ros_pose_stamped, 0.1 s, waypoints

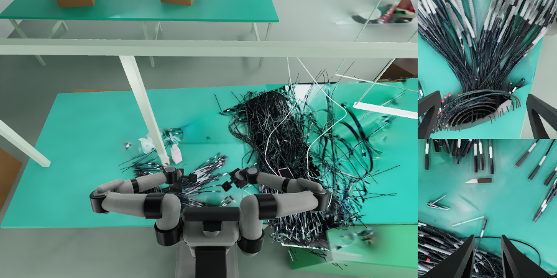R 301 -168 192, 1 2 -100, 83 56 2, 27. L 290 162 212, -4 -3 -100, -100 4 4, 89. Camera -189 27 1374, 56 -3 -83, -2 -100 2
right_pose: {position: {x: 0.3015, y: -0.1680, z: 0.1920}, orientation: {x: 0.470, y: 0.882, z: 0.014, w: 0.001}}
right_gripper: {position: 0.0267}
left_pose: {position: {x: 0.2900, y: 0.1622, z: 0.2118}, orientation: {x: 0.694, y: -0.720, z: -0.004, w: 0.027}}
left_gripper: {position: 0.0891}

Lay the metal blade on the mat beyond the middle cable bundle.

right_pose: {position: {x: 0.3014, y: -0.1730, z: 0.1720}, orientation: {x: 0.343, y: 0.939, z: 0.005, w: 0.002}}
right_gripper: {position: 0.0271}
